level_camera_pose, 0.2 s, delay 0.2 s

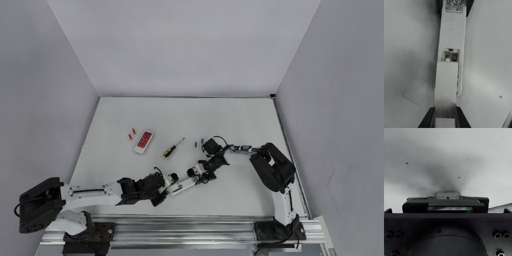R 20 950 342, -66 67 -33, 44 -1 -90, 35. L -117 913 274, 44 85 28, 54 0 -84, 23. Camera 964, 0 83 56, 100 0 0
R505737336434567467544499410035 L471728318544585528554500416023

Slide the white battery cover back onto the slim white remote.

R505737335434567467544499410000 L471732318542588521553495415016
